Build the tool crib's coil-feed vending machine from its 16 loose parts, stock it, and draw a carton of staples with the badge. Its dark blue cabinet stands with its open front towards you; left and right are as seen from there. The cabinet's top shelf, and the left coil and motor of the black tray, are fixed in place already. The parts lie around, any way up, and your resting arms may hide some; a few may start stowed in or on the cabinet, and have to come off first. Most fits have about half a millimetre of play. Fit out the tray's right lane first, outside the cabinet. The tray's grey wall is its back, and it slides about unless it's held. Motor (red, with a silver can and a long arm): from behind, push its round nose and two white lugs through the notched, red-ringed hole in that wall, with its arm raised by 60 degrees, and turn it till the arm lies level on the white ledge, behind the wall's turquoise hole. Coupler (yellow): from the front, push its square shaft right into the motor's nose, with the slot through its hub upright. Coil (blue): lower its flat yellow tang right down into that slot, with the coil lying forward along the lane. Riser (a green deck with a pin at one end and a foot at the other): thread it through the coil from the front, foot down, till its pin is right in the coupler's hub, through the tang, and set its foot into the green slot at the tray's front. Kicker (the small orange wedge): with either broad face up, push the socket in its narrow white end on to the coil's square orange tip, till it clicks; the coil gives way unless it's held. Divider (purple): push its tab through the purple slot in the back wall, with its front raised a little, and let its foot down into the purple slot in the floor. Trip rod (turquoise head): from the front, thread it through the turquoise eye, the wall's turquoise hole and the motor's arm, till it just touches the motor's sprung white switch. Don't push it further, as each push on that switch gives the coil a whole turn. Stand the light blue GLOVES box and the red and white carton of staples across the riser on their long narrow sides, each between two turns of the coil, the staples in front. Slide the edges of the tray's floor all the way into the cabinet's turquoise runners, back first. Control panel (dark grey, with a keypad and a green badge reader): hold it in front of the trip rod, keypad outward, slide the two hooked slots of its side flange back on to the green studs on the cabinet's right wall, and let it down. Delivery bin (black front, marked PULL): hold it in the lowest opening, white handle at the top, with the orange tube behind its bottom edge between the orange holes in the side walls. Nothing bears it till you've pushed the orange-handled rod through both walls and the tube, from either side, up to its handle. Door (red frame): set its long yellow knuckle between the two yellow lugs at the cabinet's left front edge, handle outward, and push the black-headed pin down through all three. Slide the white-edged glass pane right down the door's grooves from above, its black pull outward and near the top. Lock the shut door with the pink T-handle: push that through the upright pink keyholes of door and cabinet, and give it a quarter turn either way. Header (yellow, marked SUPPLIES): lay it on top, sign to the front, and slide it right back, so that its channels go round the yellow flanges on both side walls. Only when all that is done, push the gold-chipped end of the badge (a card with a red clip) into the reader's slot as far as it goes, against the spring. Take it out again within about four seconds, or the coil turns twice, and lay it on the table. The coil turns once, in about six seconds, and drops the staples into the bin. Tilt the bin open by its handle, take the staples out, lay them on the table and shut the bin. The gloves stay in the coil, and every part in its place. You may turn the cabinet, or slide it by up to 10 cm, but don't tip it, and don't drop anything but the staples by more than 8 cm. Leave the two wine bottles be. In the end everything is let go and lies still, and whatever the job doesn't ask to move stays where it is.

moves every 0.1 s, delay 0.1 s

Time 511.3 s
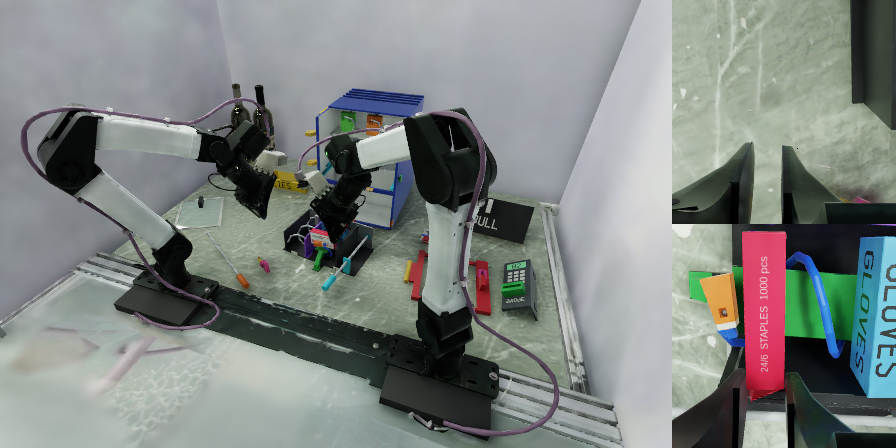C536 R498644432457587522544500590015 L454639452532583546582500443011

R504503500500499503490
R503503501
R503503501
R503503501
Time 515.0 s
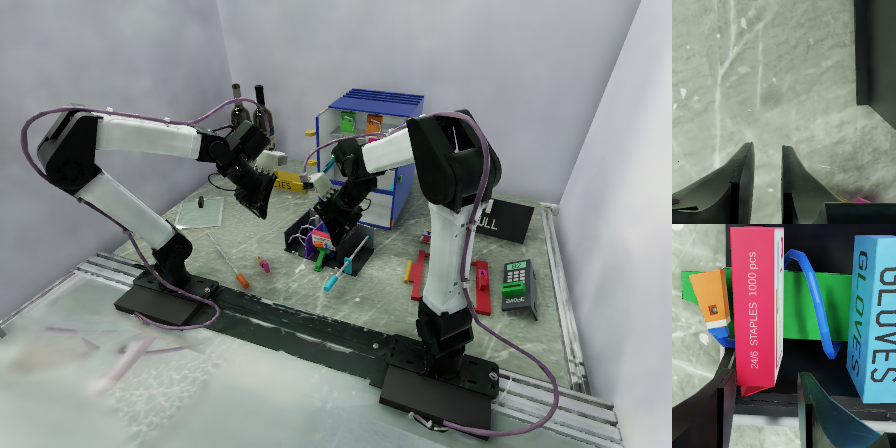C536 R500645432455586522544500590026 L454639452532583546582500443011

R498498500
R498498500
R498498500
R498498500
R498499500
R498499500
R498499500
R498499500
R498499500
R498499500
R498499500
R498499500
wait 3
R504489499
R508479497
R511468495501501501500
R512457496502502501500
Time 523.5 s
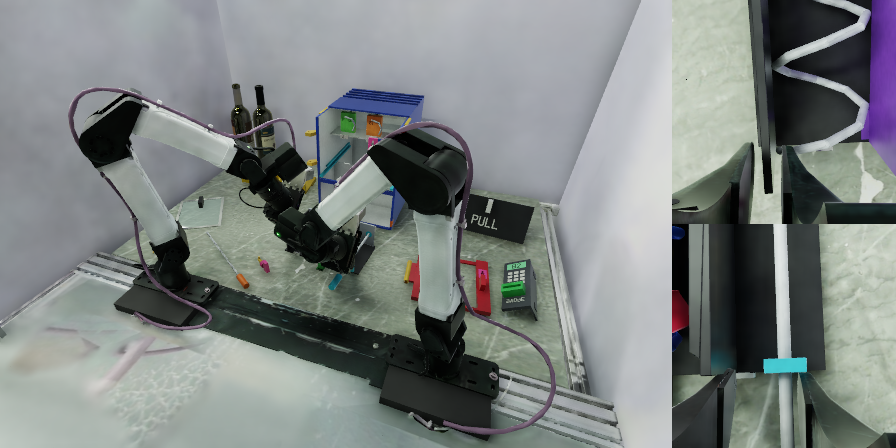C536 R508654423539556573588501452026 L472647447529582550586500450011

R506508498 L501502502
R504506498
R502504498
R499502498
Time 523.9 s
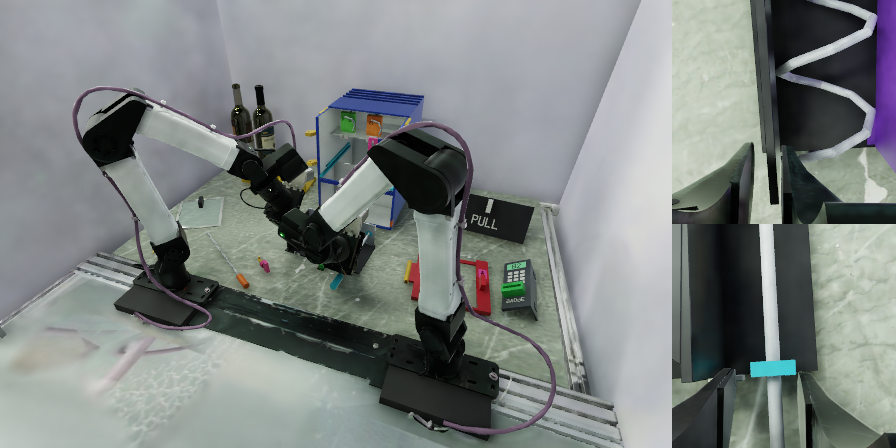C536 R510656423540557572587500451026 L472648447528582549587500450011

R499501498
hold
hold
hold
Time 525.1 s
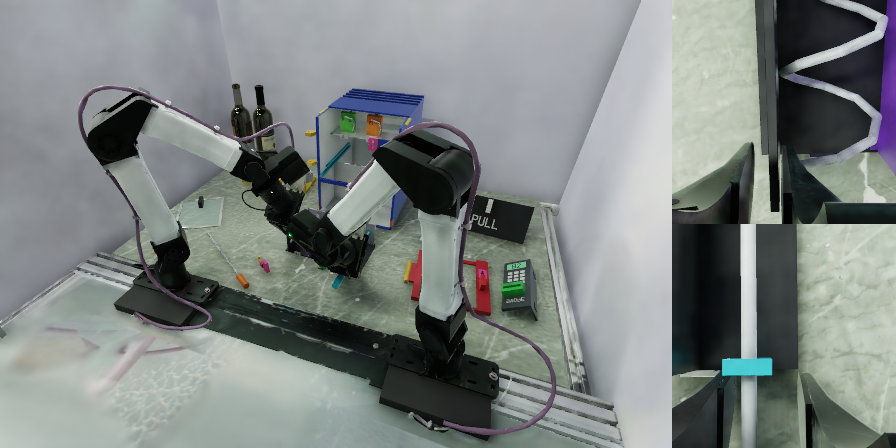C536 R512659423537559572590496457026 L471650448526583550589499455011

R497491509504500503500 L501494502
R497491508504501503500 L501494501
R497491507504501504500 L500497499
R498491507504501504500 L499500498
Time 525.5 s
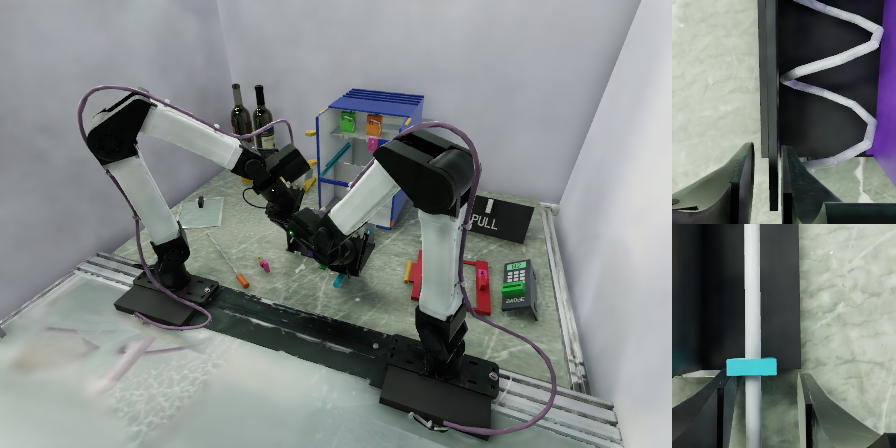C536 R512659423536559572591496458026 L472648449525582552591500457011

R498491507504501504500
R498492505504501503500
R499496502
hold
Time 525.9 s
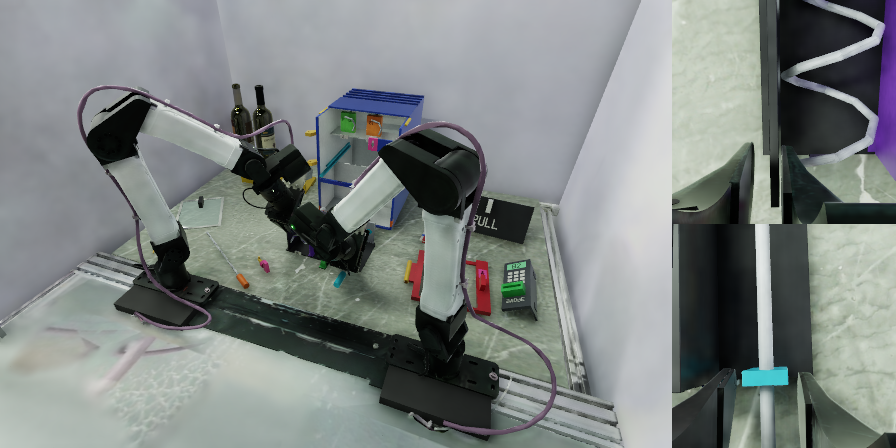C536 R512656425534558574590501457026 L472648448524582552591500458011

R501501498
R502501498
R502501498
R503501499
R502500499
R502500499
hold
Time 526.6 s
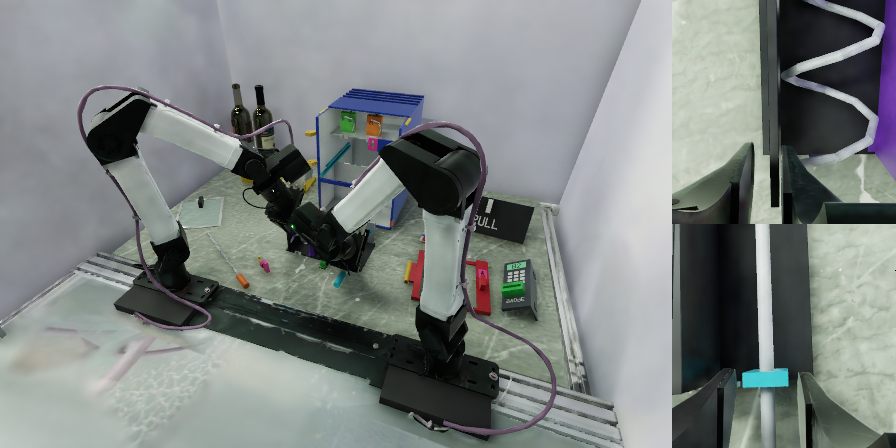C536 R512656426535558574590501457026 L472648448524582552591500458011

hold
hold
hold
hold
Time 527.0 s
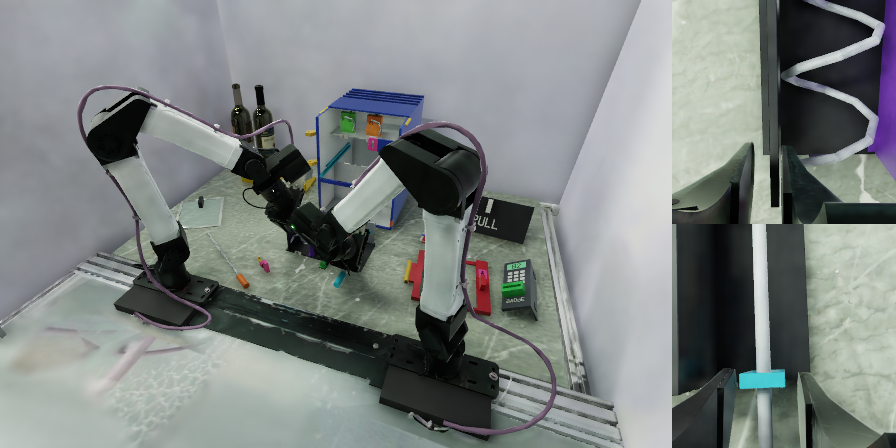C536 R512656425535557574590501457026 L472648448524582552591500458011

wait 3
R498501500500499500500
R497501500500498501500
R496501501500496501500
R495500501500495501500
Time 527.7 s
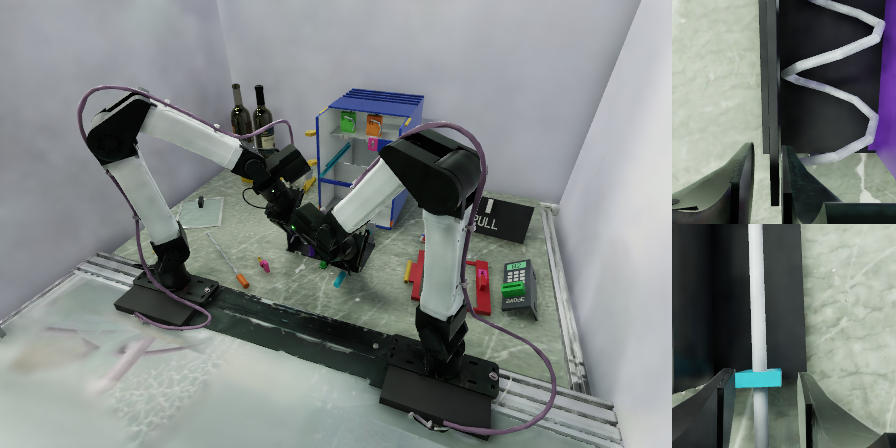C536 R513657425536558574590500457026 L472648448524582552591500458011

R494499502501496502500
R494498502500496502500
R495497504500497502500
R496497506500497502500
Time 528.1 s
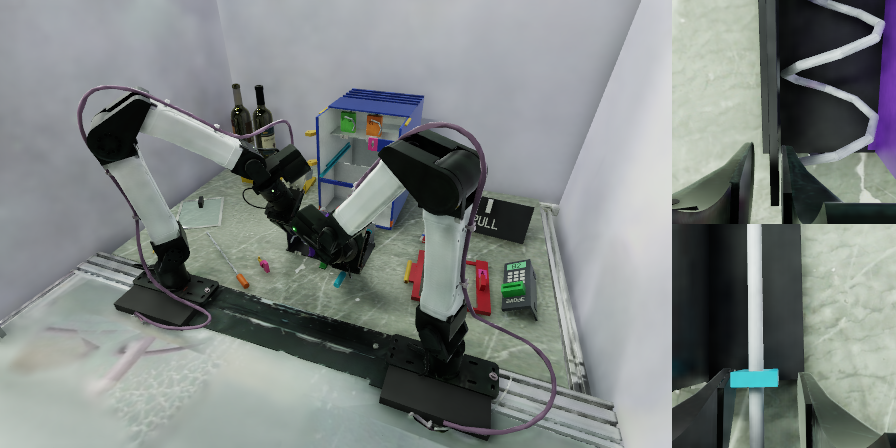C536 R513657425535557574591499458026 L472648448524582552591500457011

R497497507500498503500
R498498508500499503500
R498499507500499503500
R498500505500499503500
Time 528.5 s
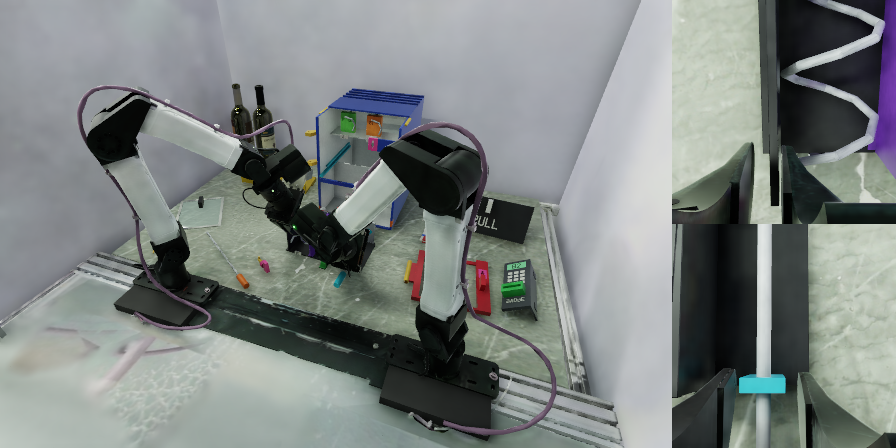C536 R513656426534556575592499460026 L472648448524582552591500457011

R497500504500499503500
R497500503499499503500
R497500503499499503500
R497500503499499503500
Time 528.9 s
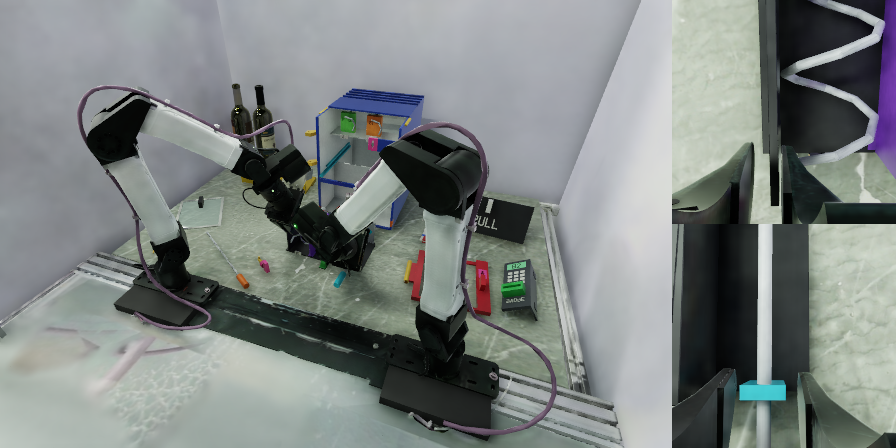C536 R513656427534556576592499460026 L472648448524582552591500457011

R497500502500499503500
R497499502
R497499501
R499500500
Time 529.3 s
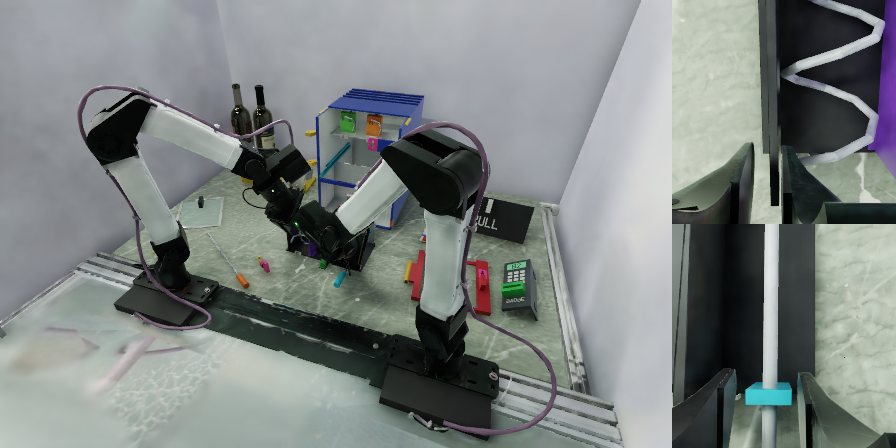C536 R512656427532557576592501461026 L472648448524582552591500457011

hold
hold
R500500500500501500474 L500500500500501500489
R500500500500501500474 L500500500500501500489
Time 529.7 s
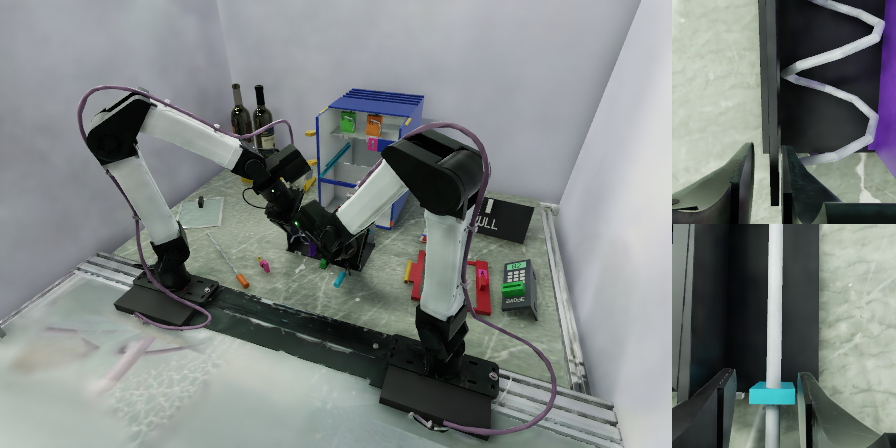C536 R512657427531557576592501461022 L472648448524582552590500457008

R500500500500501500483 L500500500500500500495
R500499500500500500483
R500499500500500500483
hold
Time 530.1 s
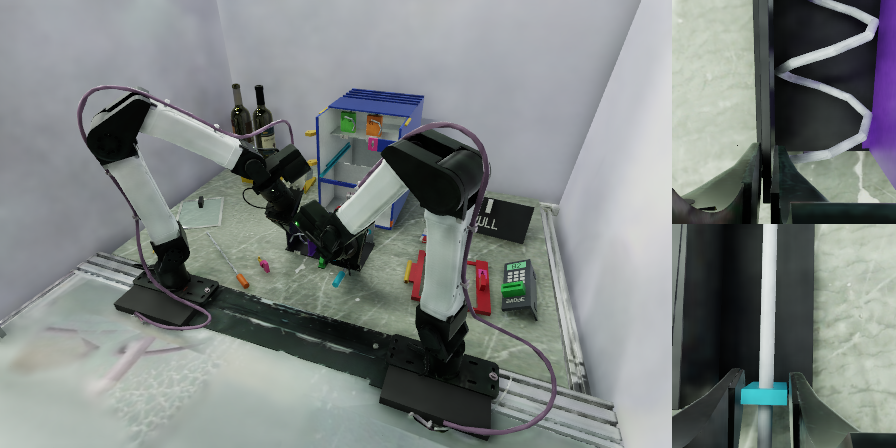C536 R512657427531557576592501461018 L472648448525582551590500457004

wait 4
R500487500 L499487501
R500474500 L499474501
R500461501 L500462501
R501452502 L500453502
R503450503 L501450502
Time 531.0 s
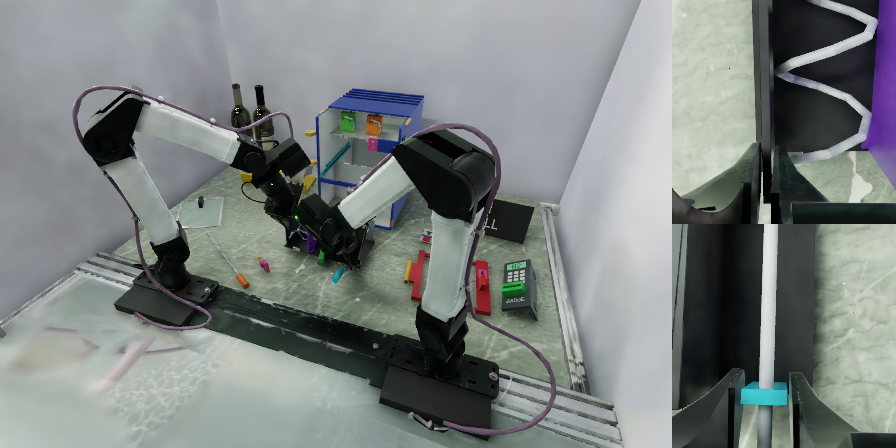C536 R512651426530559575592501461018 L472643447524583550590499457004

R503451502 L502452501
R504451502 L503452500
R505450502501499499490 L503452499502498500497
R507450502 L504452498502497500497
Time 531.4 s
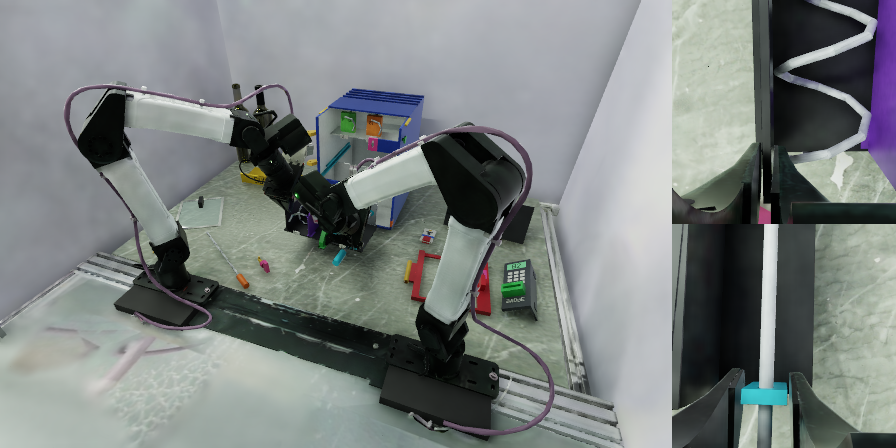C536 R513639426531559575592502461018 L473629448525583550590500457004

R508450502501498498490 L505452497502497499497
R511453504501497498490 L508456499501497500497
R514457507501497497490 L511461501500496500496
R515470516501498497490 L514475512500497500496
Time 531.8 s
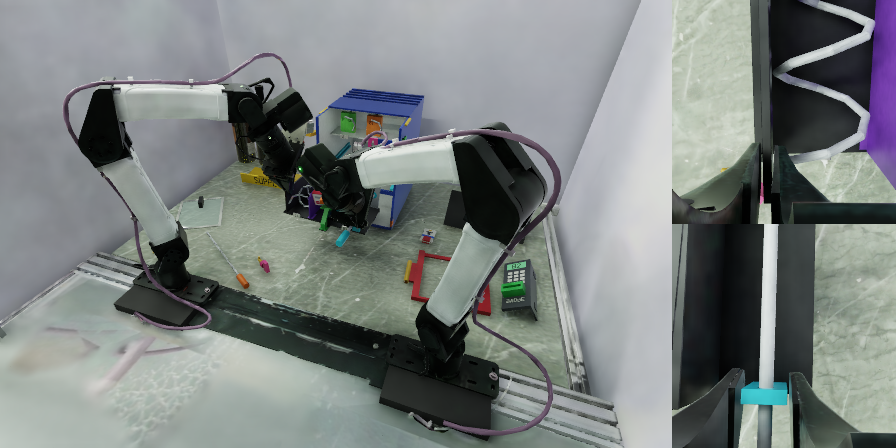C536 R514625426528559575593503462018 L474616447524582552591500458004

R514481522501498497490 L513486518
R511489526501499497490 L510494522
R507491523502499497490 L507496518
R505490523503499497490 L506494519
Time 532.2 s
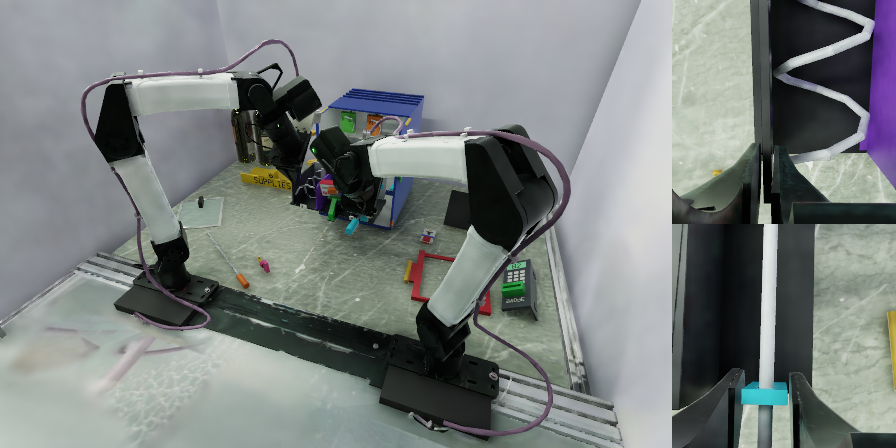C536 R519622430528561574593502464018 L478612450524583551591499459004

R504490523504500497490 L506493519
R505489523504500497490 L507493520
R505490522504500497490 L507494519
R505490521505500497490 L507494518
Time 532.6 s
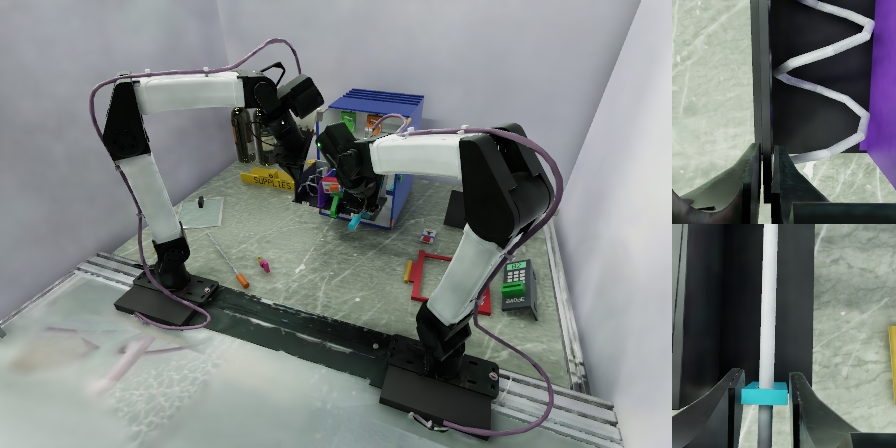C536 R520622433527562574593502464018 L479612453523583550591499460004

R505490521505500497490 L507493518
R505489522505500497490 L507493518
R504490520504501497490 L506493517
R502490517504501497490 L505493514
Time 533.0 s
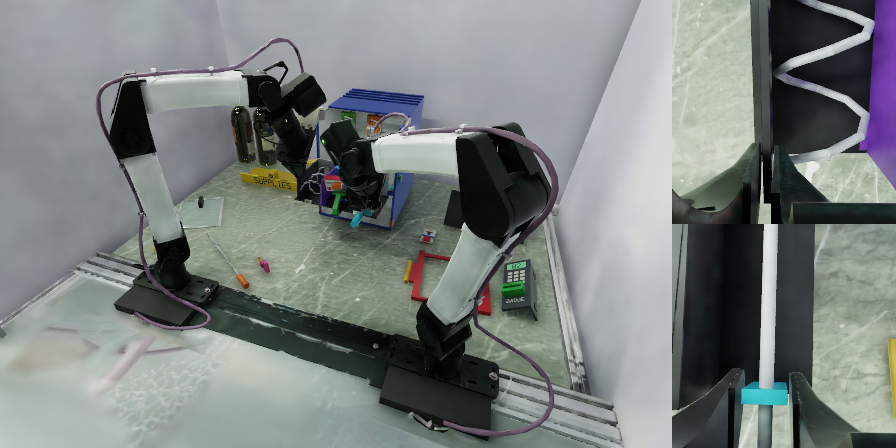C536 R521622436527562574593502464018 L480612456523583550592499460004

R501489515504501497490 L504493512
R502489513505500497490 L504493510
R502489513505500497490 L504493509
R502489513505500497490 L504493509
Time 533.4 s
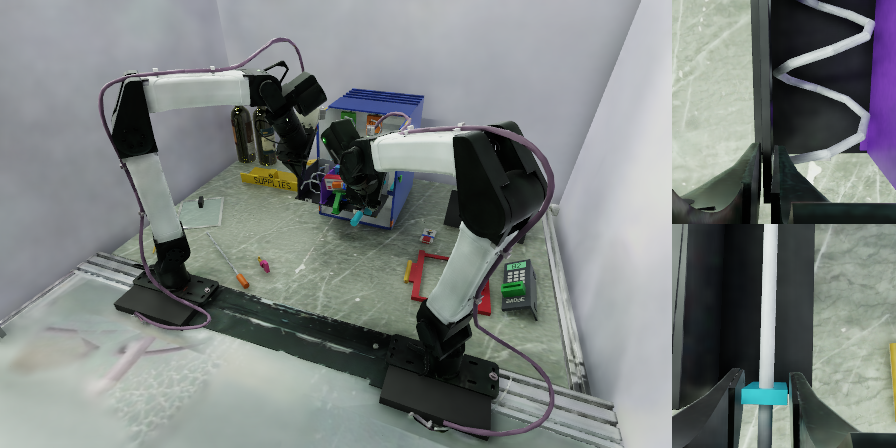C536 R521622437527562574593502464018 L481612457523583550592499460004

R502490512504501497490 L504493509
R501491509504501498490 L503494507
R500494506503501498490 L503497504
R500496503503501499490 L503499501
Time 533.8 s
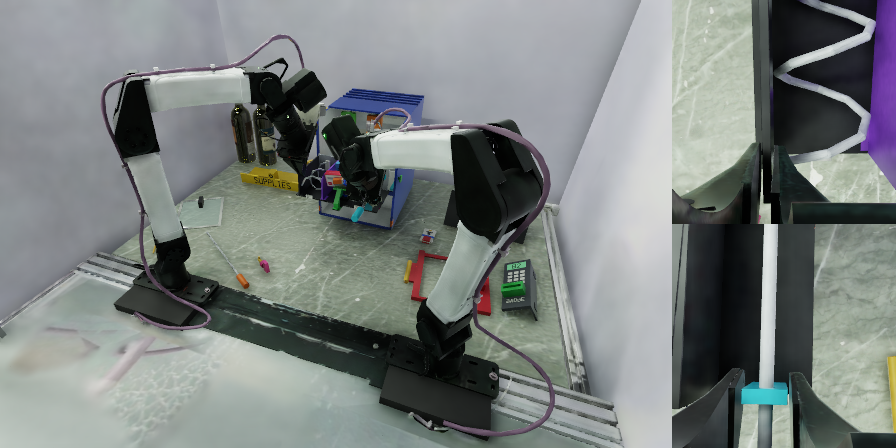C536 R521620439528560575593502464018 L481611459523582552592500460004

R500498502 L503500500
R500498501 L502501499
L502501499
hold
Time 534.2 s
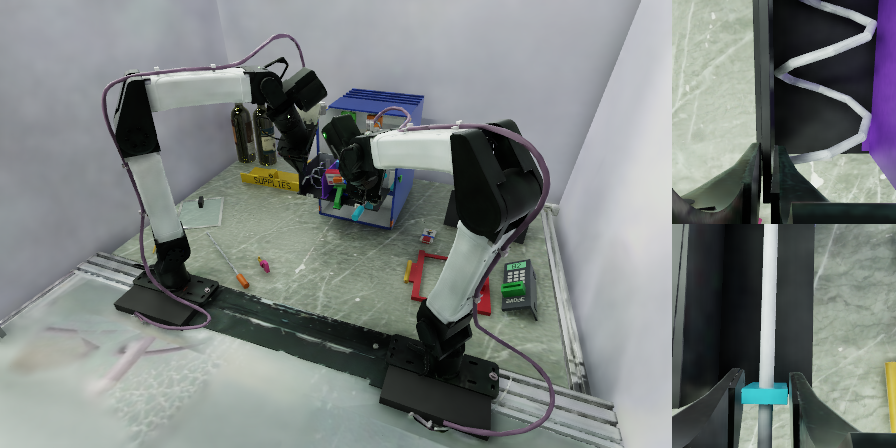C536 R522619440529559576593501464018 L481610459523582553592500460004

hold
hold
L500501498
L500501498
L500501498
L499501499
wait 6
R501500503 L500501502
R502500506 L501501504
R502500506 L502501504
R501500507 L503501506
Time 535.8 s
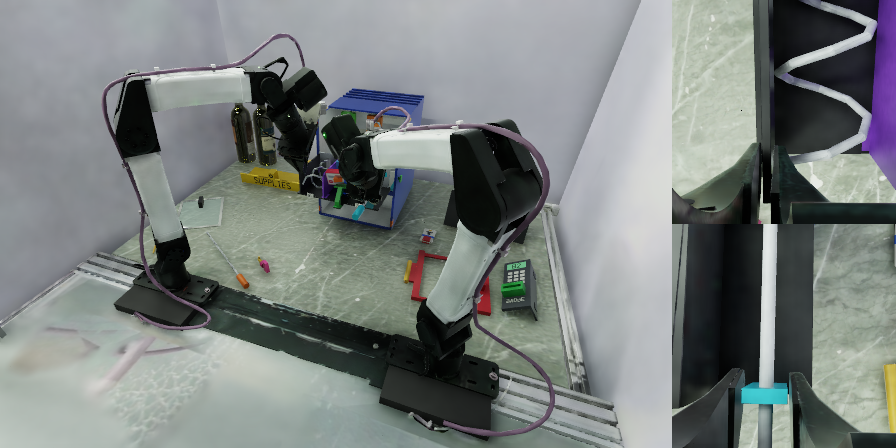C536 R522619440529558576593501464018 L481611460523582553592500460004

R503499509 L505499508
R503499508 L505499507
R502498507 L504498505
R500498505 L502498503
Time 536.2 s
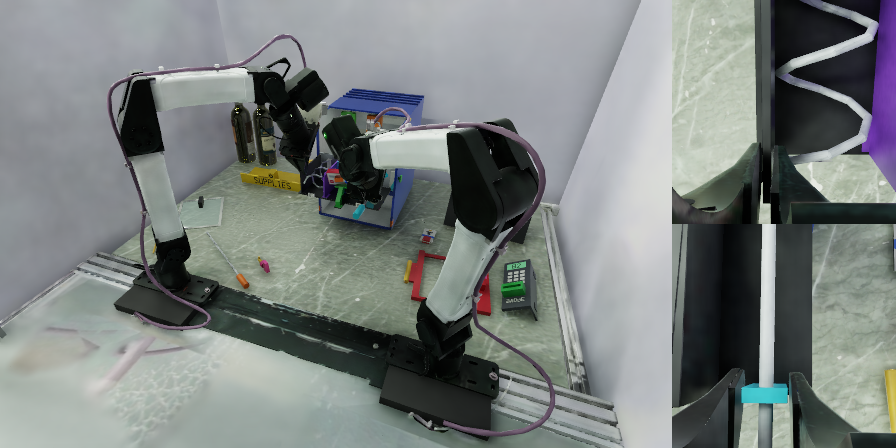C536 R523620441530558576593501463018 L482611461522582552592500460004

R500498504 L502497502
R500498504 L502498502
R500498504 L502498502
R499498503 L501498501
R498498502
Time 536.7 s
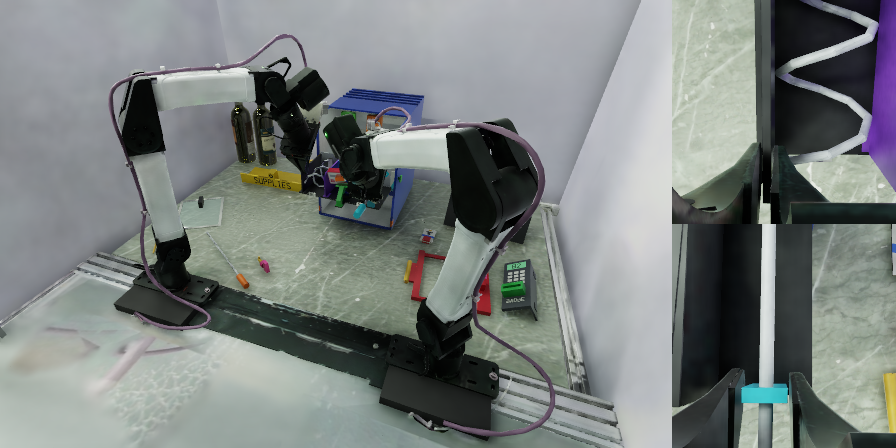C536 R523620442531557576593500462018 L482611462523582553592500460004

R498499502
R497499501
R497500501
R497500500
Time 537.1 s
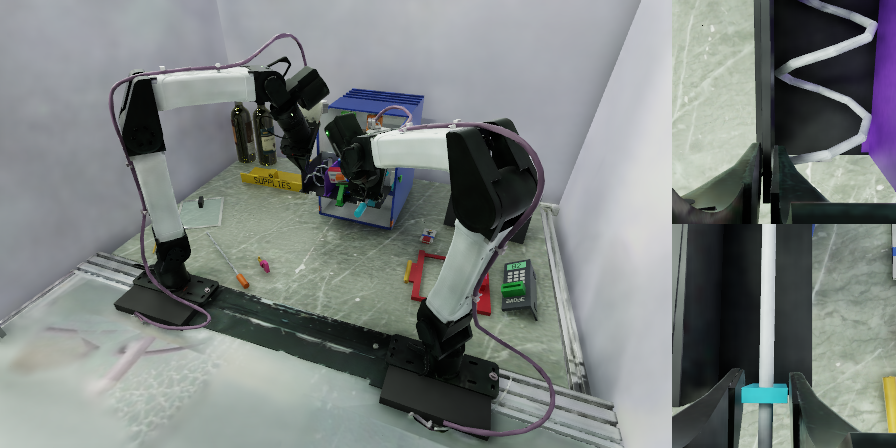C536 R523619443530557576593501463018 L482611462523582553592500461004

R498500499
R498500499
R498499499
R498499499
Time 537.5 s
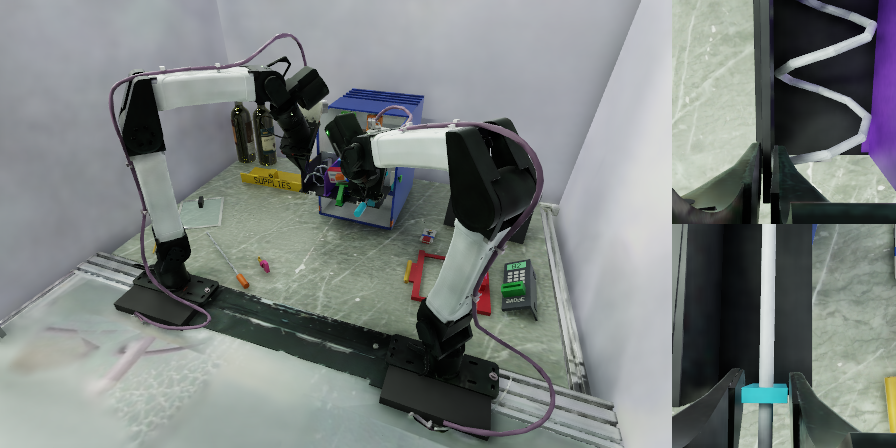C536 R523619443530558576593501463018 L482611462523582553592500460004

R498499499
R498499499
hold
R498500499
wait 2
R500500502 L500500503
R501500505 L502500506
R501500505 L502500506
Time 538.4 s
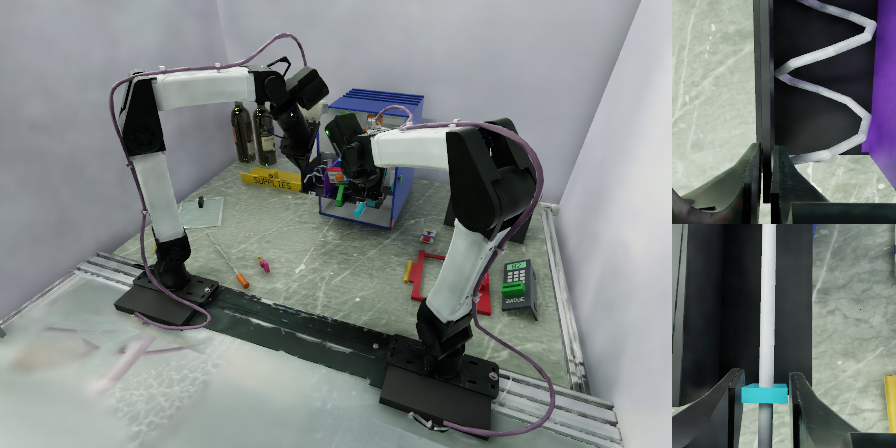C536 R523619443529558576593501463018 L482611462523582553592500460004

R502500508 L504500507
R503501510 L505503509
R503501509 L505503508
R500500500500500500490 L500500500
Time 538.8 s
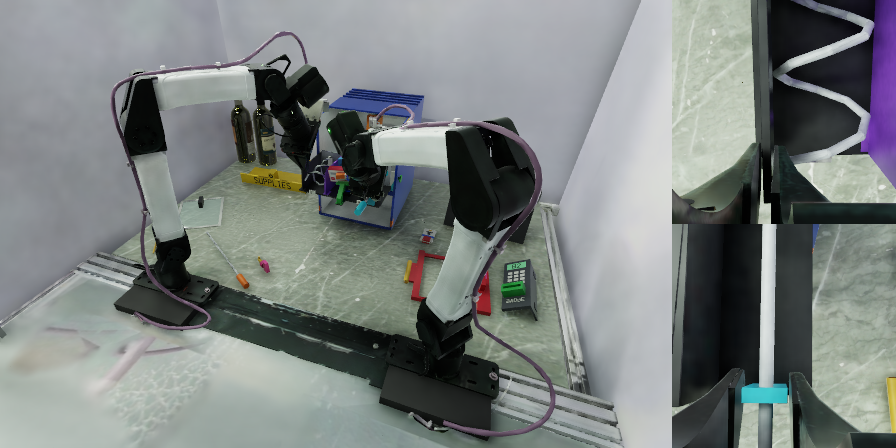C536 R523619443529559576593502463018 L483610463523582552591500459004

R500500500 L500500500
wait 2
R499500498502499499490 L497501498
R497500496503499498490 L496501496503498499497
R497500495504499497490 L495502495503498499496
R498500493504500497490 L495501492503498499497
R497500491503500498490 L494501490502498500497
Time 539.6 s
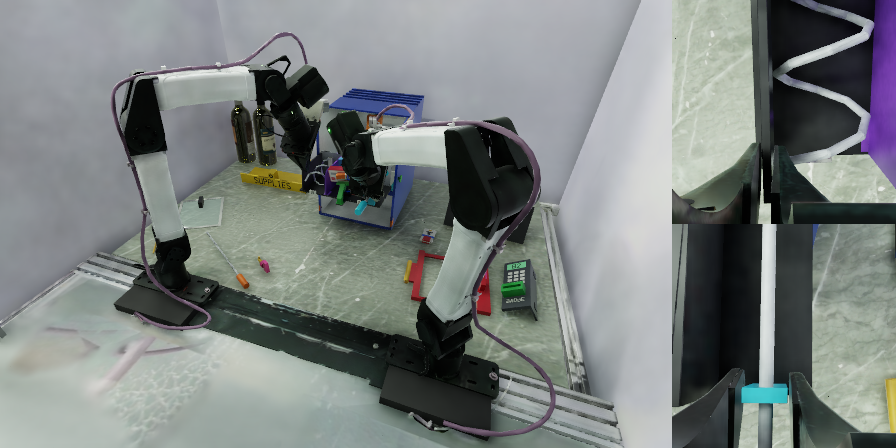C536 R523619443529559576593501463018 L483610463524582552591499459004

R497500489503500498490 L494500489
R498500490503500498490 L496501490
R499502491 L496502491
R502502493 L499504493
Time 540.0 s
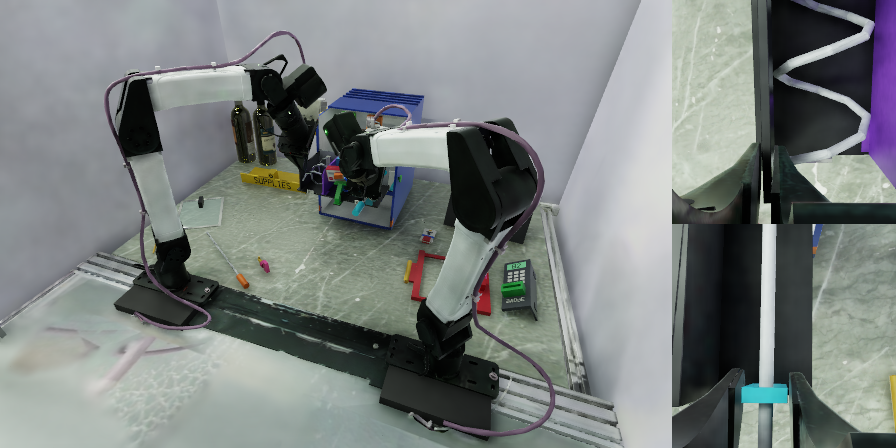C536 R522619442529557577593502464018 L481609462523581554591501459004

R503503494 L500505494
R503503494 L500505494
R503503494 L500505494
R503501495 L501504495
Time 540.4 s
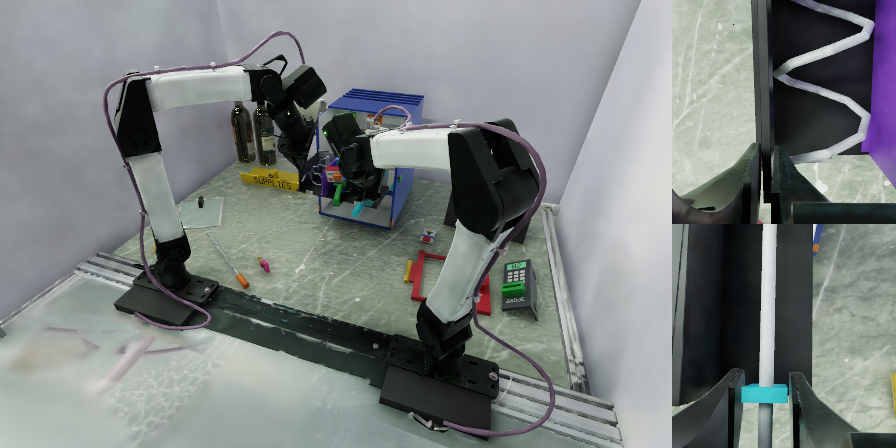C536 R522619441528557577593502464018 L481610461523581554591501460004

R503499498 L501501499
R503498501
R503498502 L501499502
R503499502 L501499502
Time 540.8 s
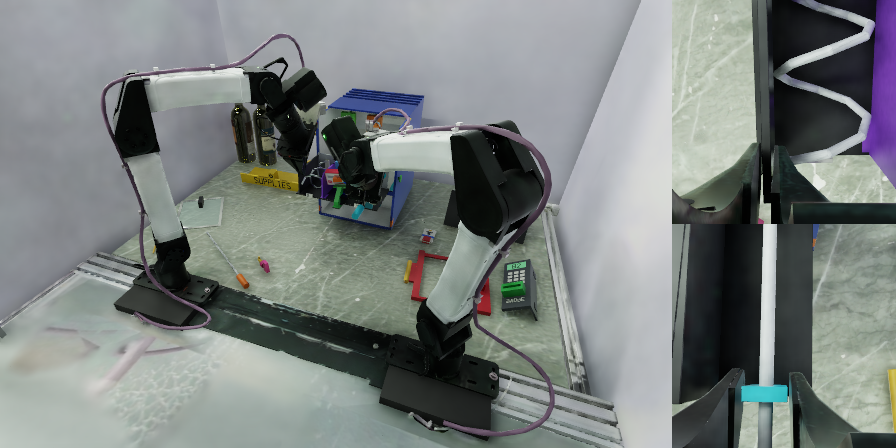C536 R522619440529556577593501464018 L481610460523581553592501460004

R503499501
R502500501
hold
hold
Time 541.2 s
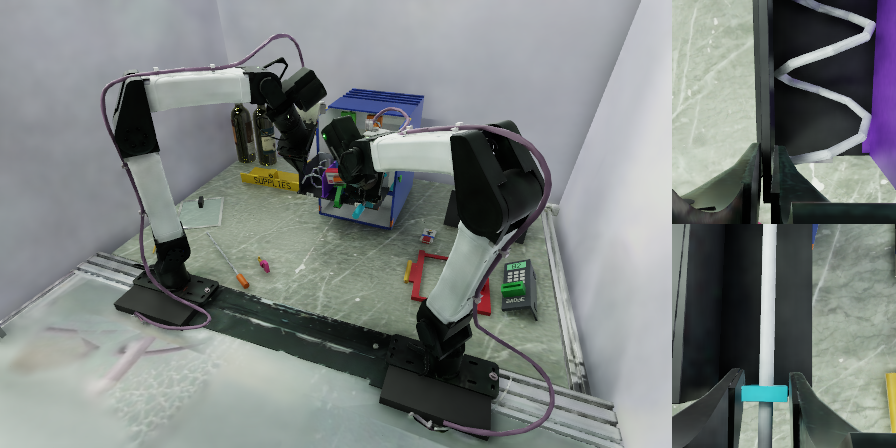C536 R522619441529555578593501464018 L481610460523581554592500460004

hold
R503501501 L502500502
R504501503 L503500503
R505500504 L504500505
R505500505 L506500506
R505500505 L506500506
R504501503 L505500505
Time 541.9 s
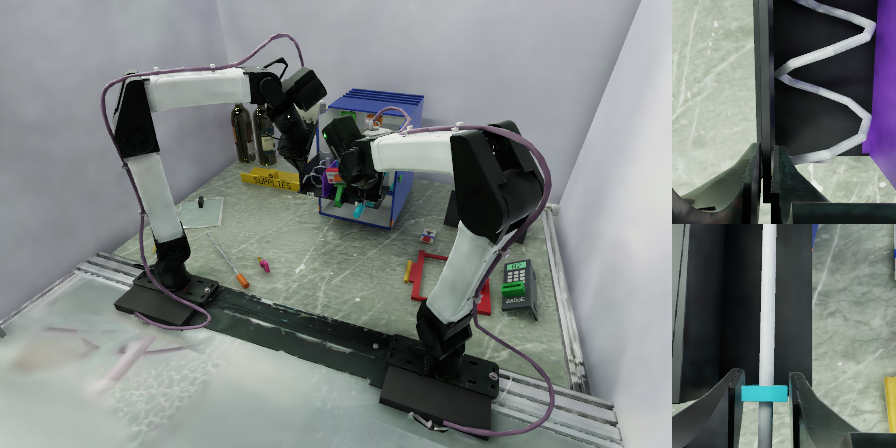C536 R522619441530555578593500464018 L481610460523580555592500461004

R503502502 L505501504
R503502502 L504501504
R503502502 L504501504
R503502502 L504501504
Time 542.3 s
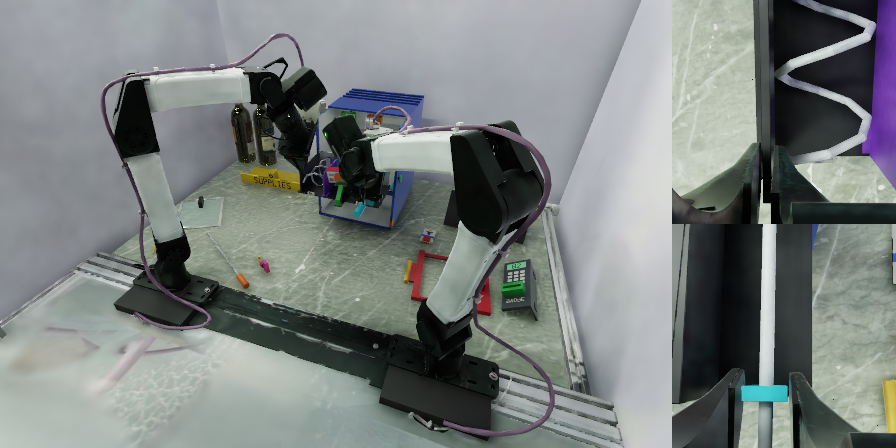C536 R523618442530554578593500464018 L482610461523580555592500461004

R502502501 L504501503
R500502501 L501501502
R498502500
R497502500 L498500500
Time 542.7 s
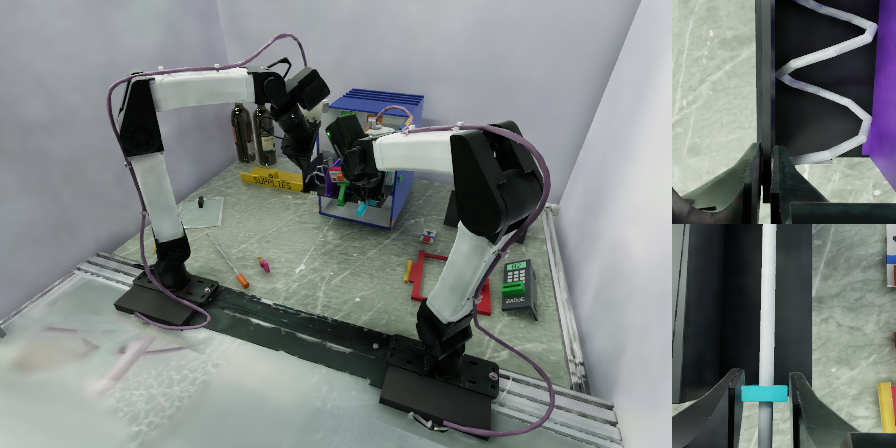C536 R524619442531555578593500463018 L483610462523580555592500461004

R497502500 L498500499
R497502500 L498500499
R497502500 L498500499
R497502499
R498501500
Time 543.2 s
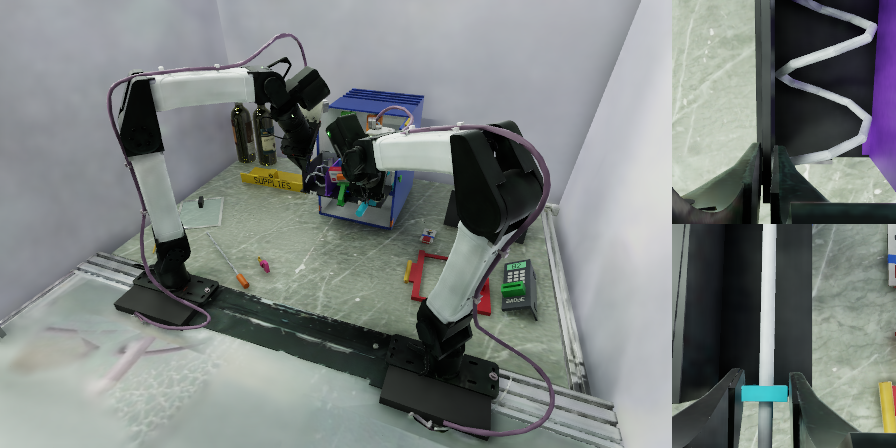C536 R524619442530555578593500464018 L483610462523580555592500461004

R498501500
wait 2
R500501502 L501500502
R501501505 L502501505
R501501506 L502501506
R502501508 L503501507
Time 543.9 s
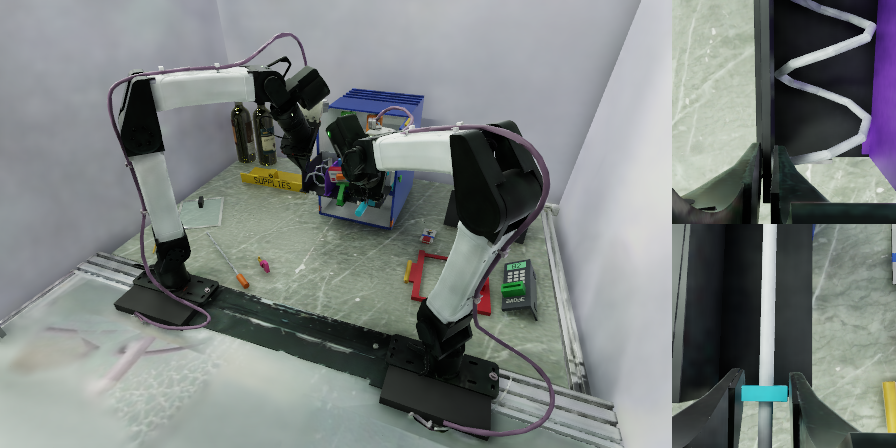C536 R524619442529555578593501464018 L483610462523581554592501461004

R503499509 L504500508
R504498508 L504499507
R505497509 L505499508
R505497510 L505499509
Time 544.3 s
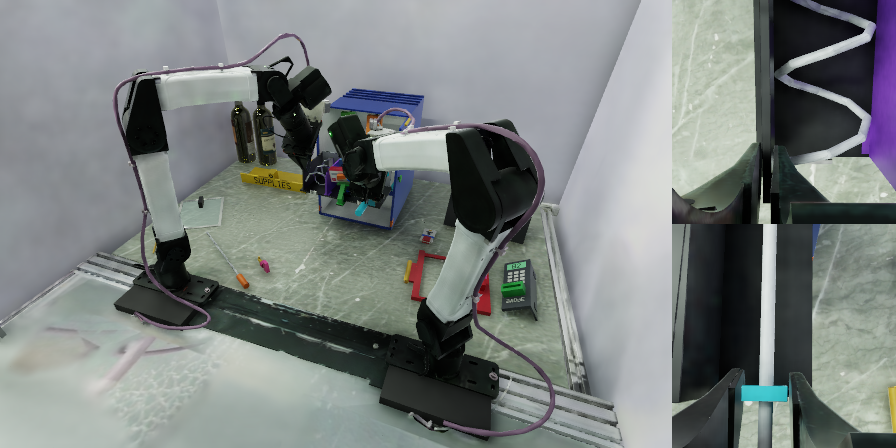C536 R524620444529556578593502463018 L483610464522581554592502460004

R504497510 L504499509
R504497511 L505499510
R504497512 L504499511
R503497512 L504499510
